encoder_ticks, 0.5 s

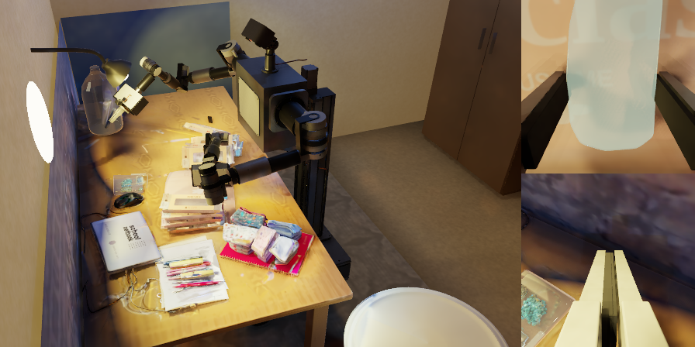R joints 150 -44 -120 -110 53 81 17, 672 -340 272, 79 23 -57, 35 -93 10, 0. L joints 5 89 18 -111 -78 75 -6, 351 47 19, 0 0 -100, -96 30 0, 42. Torso joints 492. Base. Head 9 52. Camera 796 1688 1300, -31 -76 -56, -93 38 0
3756,1552,680,798,2656,2971,2244,0,2110,3066,2251,784,1161,2904,1982,42,492,0,0,2048,2147,2635

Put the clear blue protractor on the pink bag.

3756,1552,680,798,2656,2971,2244,0,2114,3065,2255,785,1163,2900,1983,54,492,0,0,2048,2145,2635
